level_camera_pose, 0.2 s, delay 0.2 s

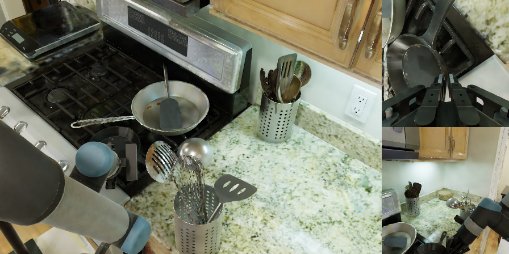R -220 852 707, -5 81 58, 5 59 -81, 8. Camera 943, 0 70 72, 100 0 0
R445713427495581558505559419008

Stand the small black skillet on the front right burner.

R445715431496580559506559420000
